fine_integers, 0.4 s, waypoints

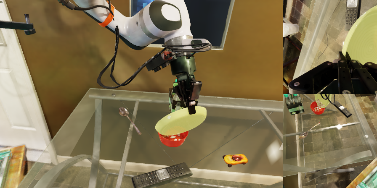R 661 -4 205, -5 -57 -82, 6 82 -57, 4. Camera 341 -380 543, 33 79 -52, 93 -38 1
66058,-438,20510,-1113,-29644,9244,350

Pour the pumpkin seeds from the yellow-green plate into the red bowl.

66575,2728,21512,-601,-28539,12234,0
